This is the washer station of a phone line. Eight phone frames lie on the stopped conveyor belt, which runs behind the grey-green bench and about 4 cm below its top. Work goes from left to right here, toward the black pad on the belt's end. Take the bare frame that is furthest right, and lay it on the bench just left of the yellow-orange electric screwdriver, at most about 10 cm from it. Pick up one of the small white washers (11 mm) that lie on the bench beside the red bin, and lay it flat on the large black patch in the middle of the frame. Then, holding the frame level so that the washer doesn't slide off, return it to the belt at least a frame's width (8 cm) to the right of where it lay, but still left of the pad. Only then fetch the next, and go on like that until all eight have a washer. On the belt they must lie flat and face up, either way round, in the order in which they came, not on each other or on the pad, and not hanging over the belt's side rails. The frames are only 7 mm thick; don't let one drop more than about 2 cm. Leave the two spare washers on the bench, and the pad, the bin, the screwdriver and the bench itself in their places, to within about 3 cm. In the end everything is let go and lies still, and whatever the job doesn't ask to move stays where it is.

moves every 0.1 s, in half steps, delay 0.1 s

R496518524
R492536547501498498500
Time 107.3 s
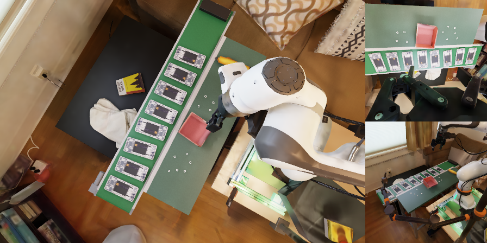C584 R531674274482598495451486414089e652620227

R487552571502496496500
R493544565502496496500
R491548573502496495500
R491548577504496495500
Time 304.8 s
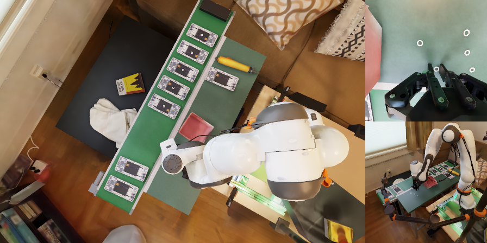C584 R496779233501600500460501408022e564623246

R500500500500500500482
R500500500500500500491
R500500500500500500491
R500500500500500500491
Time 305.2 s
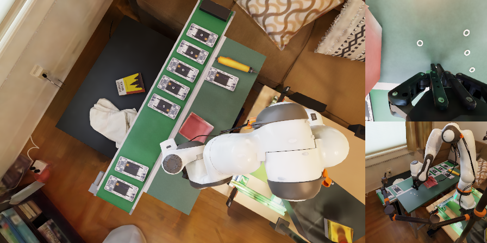C584 R496779232501600500460501408010e565622246

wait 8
R500484500
R500468500
R500450500
R503436499
R514404513
R525376527
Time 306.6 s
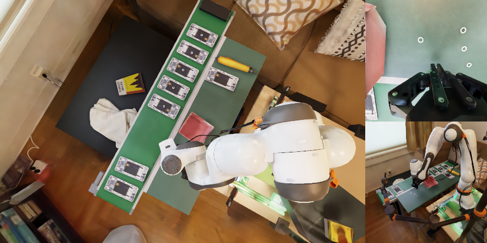C584 R495775233501600501460501409010e567621246

R538384548
R547400565
R556424574
R549452557
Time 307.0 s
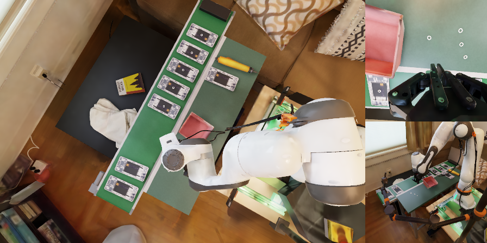C584 R499758240501600501459501409010e583613246

R550468560
R549478566
R553480577
R542484567
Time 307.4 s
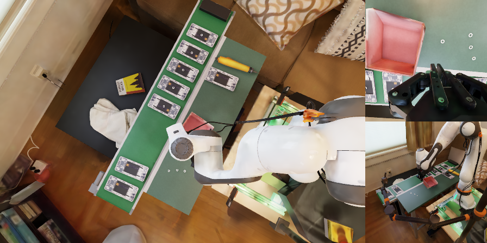C584 R506753249501600501459501409010e592609247

R543486570
R544488573
R549492580
R542492567
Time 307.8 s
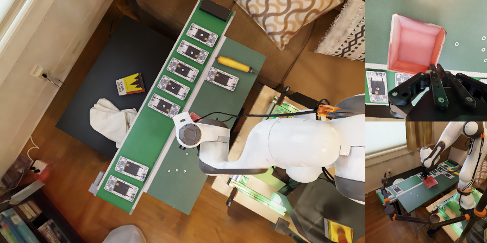C584 R512752259502600501460502409010e598608248

R541496569
R540498571
R544500582
R536500571
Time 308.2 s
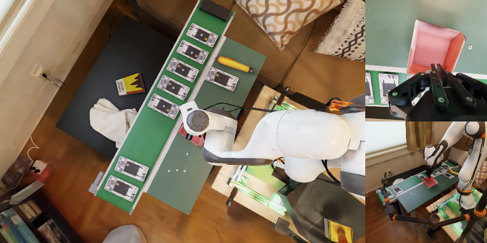C584 R518752268502600501459502409010e601608248

R535504573
R536506576
R541510584500498504491
R532508574502498505491
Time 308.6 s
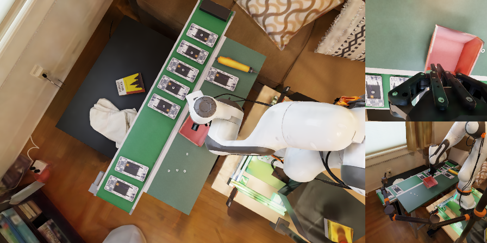C584 R525753279503600499459501409010e604607250

R532510578502498505491
R533512581502496505491
R540514591502496505491
R532514578503496503491
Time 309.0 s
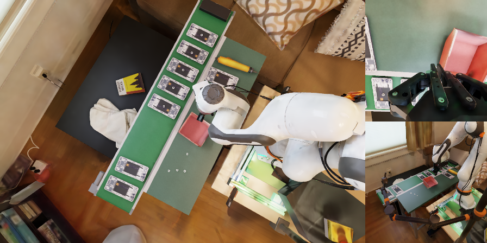C584 R531754289502600498459499409010e605607252

R535520582
R534524584505496502491
R539528593505496502491
R533526581
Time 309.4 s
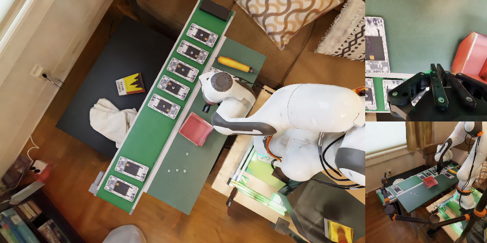C584 R537756299501600498459499409010e605607254

R536530585
R536530589
R539534599
R529528586
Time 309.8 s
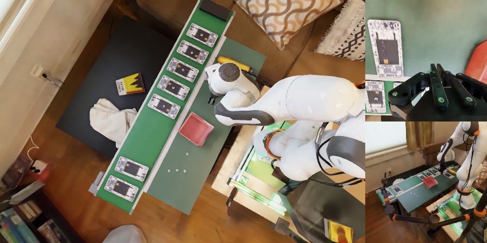C584 R544759308501600499459499409010e602608258

R527532589
R528534594
R532540603
R527536591
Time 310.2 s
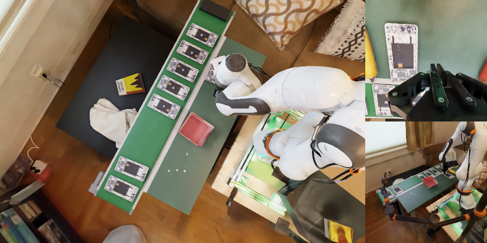C584 R550762318500600499460499408010e599609262

R528546588
R523550581
R521554575
R518552572
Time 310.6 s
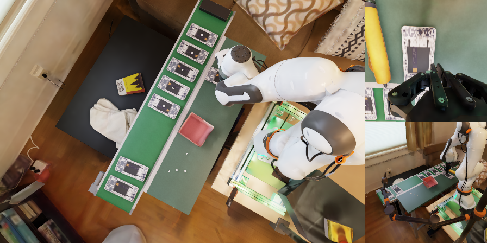C584 R555767327500600499460499409010e594612267

R510546560
R501540547
R493536534
R491532524
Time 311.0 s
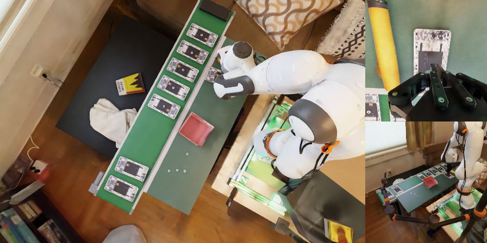C584 R558772332501600499460499408010e589615273

R494530517
R494522517
R495516520
R495512522
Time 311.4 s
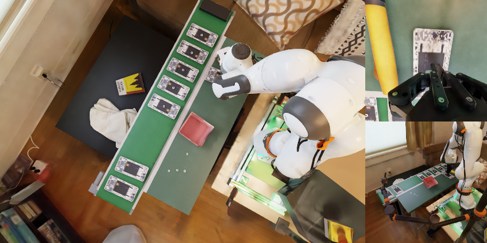C584 R558775332501600499460500408010e587616275

R493510521
R493510521503500503540
R494508517501500503540
R496508514500500500540
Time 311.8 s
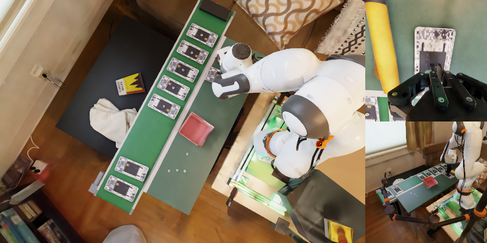C584 R558775333500600500460500408016e586616276

R499506508500500500540
R498504504500500500540
R498502499500500500540
R499502497500500500538
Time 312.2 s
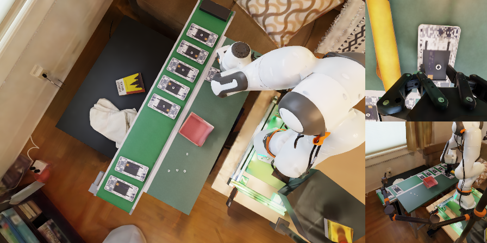C584 R557777335500600500460500408056e585618277

R501502498500500500528
R501506498500500500518
R501510498500500500509
R501512498
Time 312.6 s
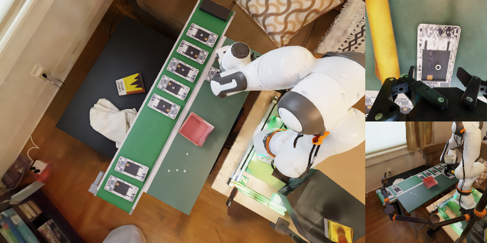C584 R557777335500600500460500408089e585618278

R500514500
R502510501
R502506501
hold
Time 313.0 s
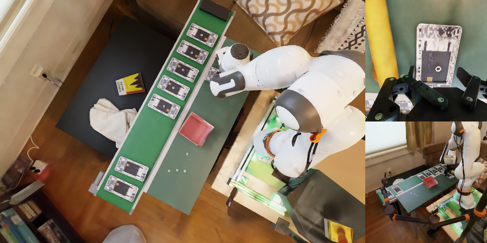C584 R557779335500600500460500408089e584619279

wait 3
R500502500
R501506503
R499510502
R500512500
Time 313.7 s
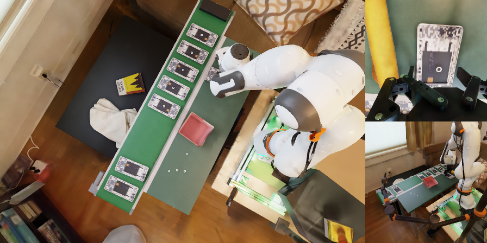C584 R557779335500600500460500408089e583619280

R500512500
R500508500
R500504500
hold
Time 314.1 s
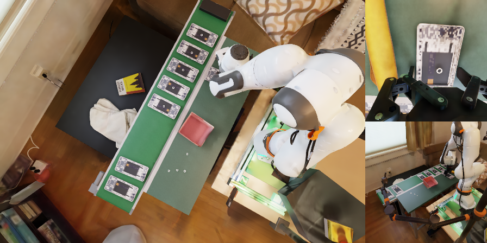C584 R557781335500600500460500408089e583620281

hold
hold
R500500500500500500460
R500500500500500500460
R500500500500500500460
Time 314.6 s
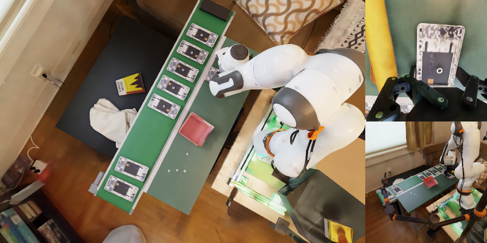C584 R557781335500600500460500408083e583620281

R500500500500500500460
R500484500500500500460
R500470500500500500460
R500450500
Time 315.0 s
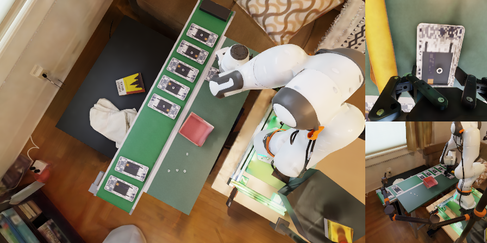C584 R557781335500600500460500408080e583620280

R502434496
R474436486
R444446474
R421460466
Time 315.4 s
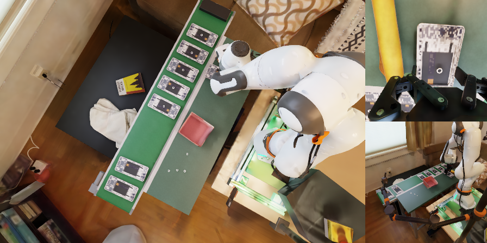C584 R555775337499600501461501408080e585618277

R433474469
R432484471
R431488473497504497490
R420492472498506495490
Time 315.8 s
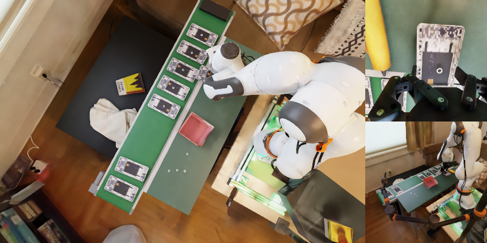C584 R543772333498600501461500408080e584617273

R434496476498504495490
R428500474498504495490
R426502471498504495490
R417502469498504495490
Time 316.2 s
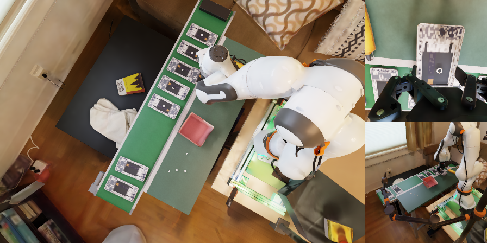C584 R532771330497600501460500408080e580618272

R433502474499504493490
R431504469499504493490
R430504466499504493490
R423504463499504493490
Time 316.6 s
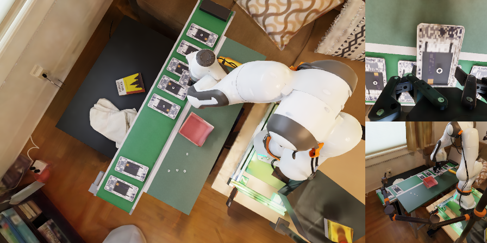C584 R520771326497600501459500409080e576619271

R435504468499502493490
R434504466499502493490
R434506461499504493490
R428506456499504493490
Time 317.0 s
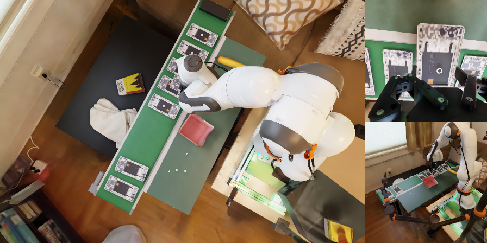C584 R511772321497600500459499409080e572621269

R440504462499504493490
R440506457501504494490
R439506455501504492490
R434506448501504492490
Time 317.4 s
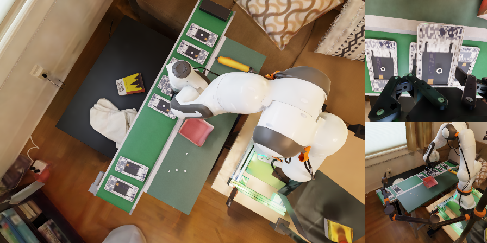C584 R499772314497600500458498409080e567624267

R446504455501504492490
R445506451501504492490
R447508447501504492490
R441510440501504492490
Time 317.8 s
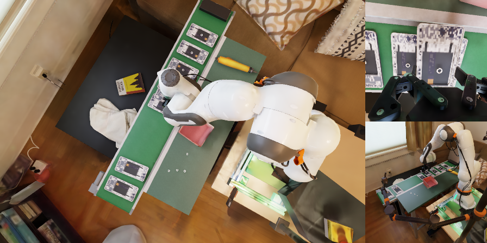C584 R490773307497600499457498410080e563626265

R453508450501502492490
R453510444501502492490
R454512442503504493490
R451514434503504493490
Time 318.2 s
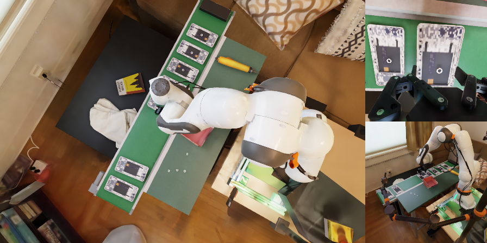C584 R481775298497600499457498410080e559629262

R461510445503504493490
R461514441503504493490
R462518439503504493490
R459520431503504493490
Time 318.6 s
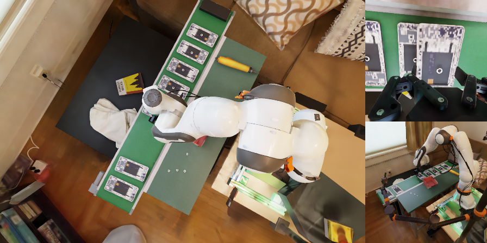C584 R474777288497600498456497410080e555632258

R467518443503504493490
R474528451503504493490
R482536463505502494490
R485540471505502494490
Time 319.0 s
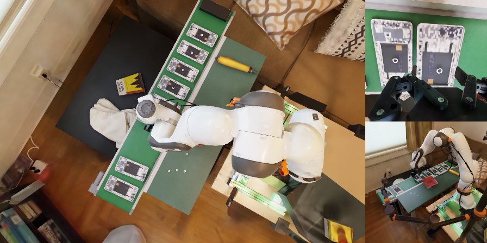C584 R469780279497600498455497411080e552635255

R485538475505502494490
R485532480506502496490
R486526483506502496490
R489514491505502498490
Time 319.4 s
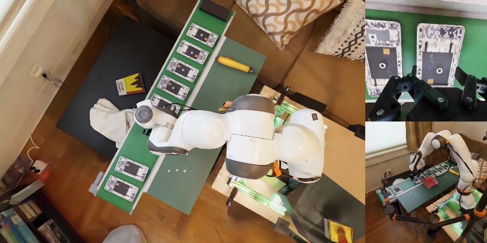C584 R467786274499600498455498411080e548639254

R491512496505502498490
R494512499505502498490
R497510503505502498490
R497512501505502498490
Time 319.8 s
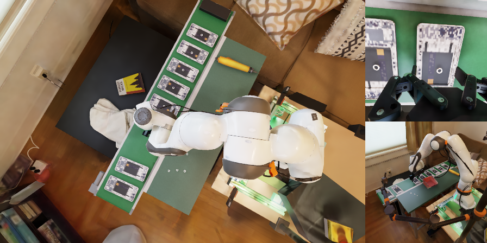C584 R466789273500600498455498411080e547641253

R497512501505502498490
R500510500505502498490
R503508499
R503504499
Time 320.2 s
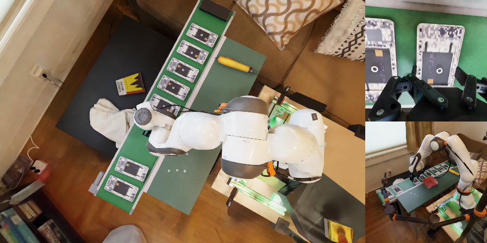C584 R467790274500600498455498411080e546642254

R503504499
R503504499
R503504499
R503504499
R503504499
R503504499
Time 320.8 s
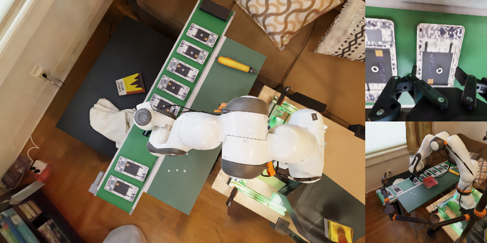C584 R466790274500600499455499411080e546642253

R503504499
R504504500
R504504502
R504504502
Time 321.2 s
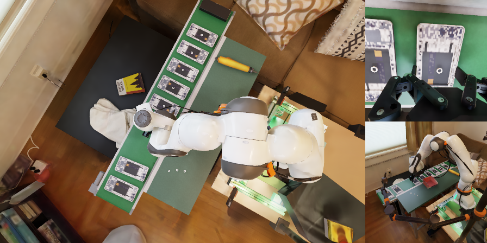C584 R466791273500600500454500411080e546642253

R503502503500500500514
R501500503500500500509
R501492503500500500509
R501484503
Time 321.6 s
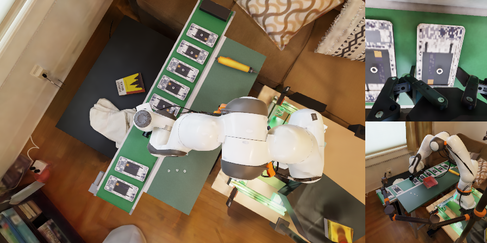C584 R467791273501600500454500411087e546642253

R498470504
R496460505
R498442505
R500428504
R492426479
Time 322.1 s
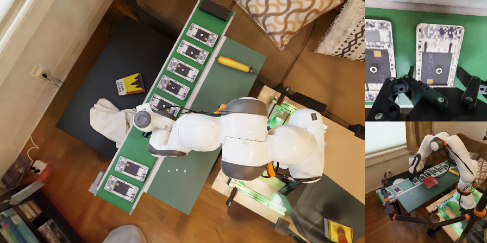C584 R466790273500600500454500411089e546642252

R486432450499498497500
R480442427
R473452415499496497500
R466462414
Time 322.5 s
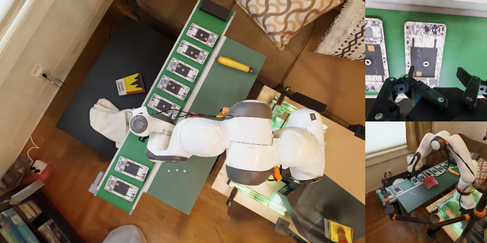C584 R462784266499600500455500411089e548639249

R463468417500496496500
R473472448
R469478448500496496500
R463484446
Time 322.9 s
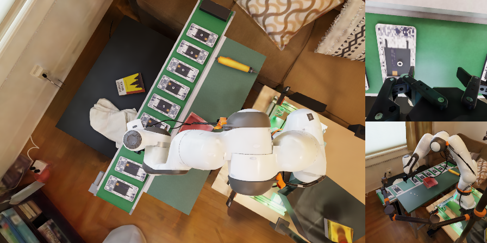C584 R458781253499600500457500410089e547640244

R457486434499496497500
R466488449
R463490441
R460490438500496496500
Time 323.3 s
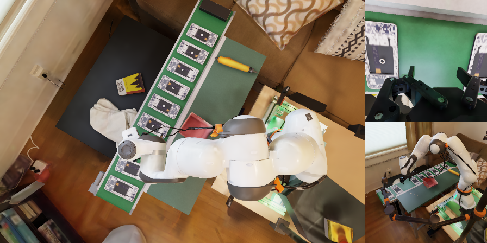C584 R453781244499600501458500409089e546642240

R454490426
R462488443
R460492438497496497500
R458494437
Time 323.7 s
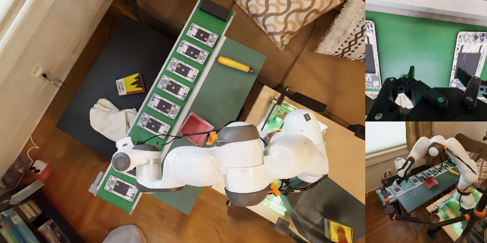C584 R448781234499600501460501408089e544645236

R455496431
R461494445
R465502451499496497500
R468508459
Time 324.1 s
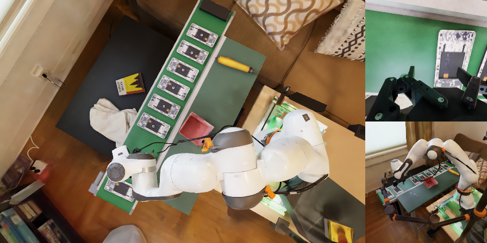C584 R444782224499600501461500408089e542650233

R470512464
R473510468
R475506473
R479502477
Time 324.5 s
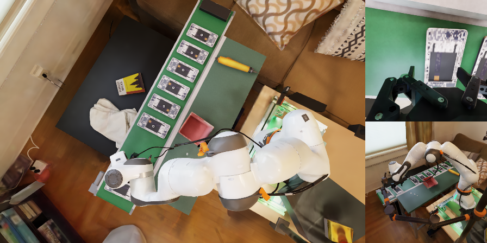C584 R441786219499600501462500407089e540655230

R481496483
R485496489
R490498493
R493496497
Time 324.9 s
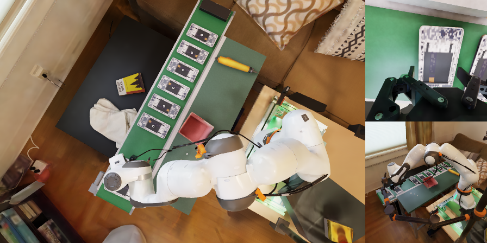C584 R439788216499600501462501407089e539658229

R494496499
R492496499
R492490499
R492488499
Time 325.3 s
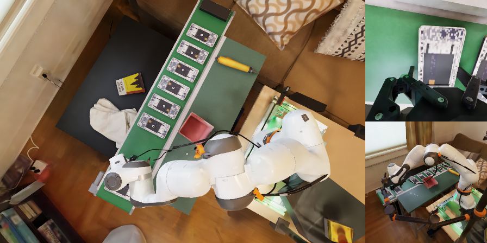C584 R439790216499600501462501407089e539660229

R492484499
R492482499
R494482499
R494482499
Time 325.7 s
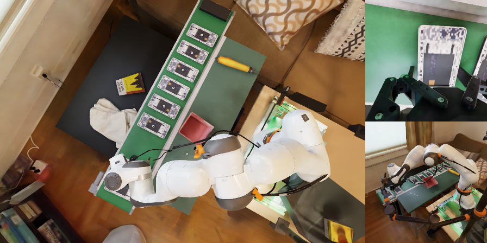C584 R439791216499600501462501407089e538660229

R496484500
R497488501
R499492502
R502496501
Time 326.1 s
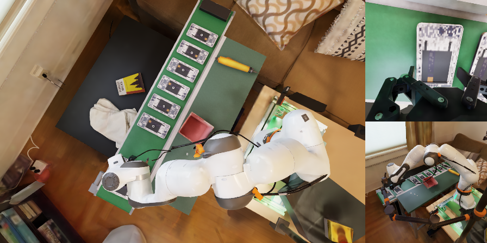C584 R438789216500600501462501407089e538660230

R504498500
R505498498
R505498498
R504498500
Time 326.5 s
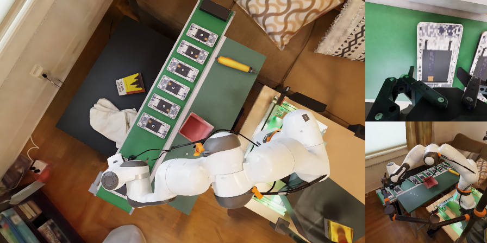C584 R438789216500600500462500408089e538660230

R504498502
R504498502
R504498502
R504498502
R504498502
R504498502
R504498502
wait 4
